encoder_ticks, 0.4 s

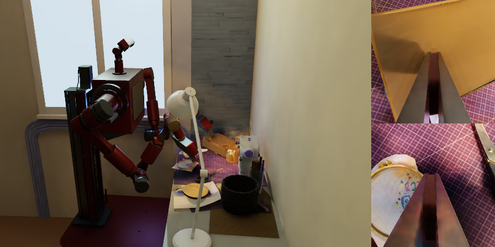R joints 125 -106 -103 -111 4 122 -14, 392 -88 60, 38 28 -88, 57 -82 -1, 0. L joints -101 -115 141 -121 44 119 -46, 479 204 82, 58 8 -81, 36 -92 17, 0. Camera 526 -1711 852, -10 93 -34, 99 11 0
3474,846,881,786,2088,3435,1888,0,903,742,3655,669,2550,3399,1520,0

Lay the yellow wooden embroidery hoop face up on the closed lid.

3455,857,879,779,2098,3422,1883,24,873,731,3646,667,2545,3431,1533,0
